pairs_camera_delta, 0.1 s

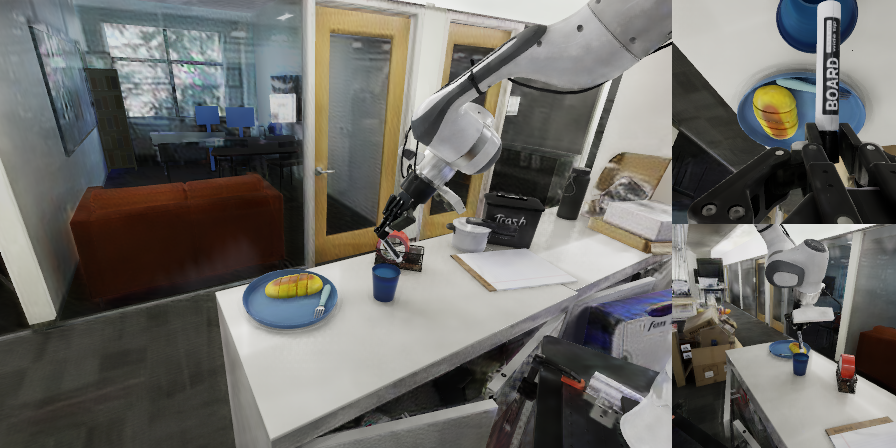R 115 20 833, -56 76 31, 12 45 -89, 16. Camera 541, 3 -92 -39

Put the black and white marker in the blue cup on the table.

position x=-11 y=-3 z=+14 rotation rx=-4.2 ry=+3.8 rz=+5.4 grip=-16
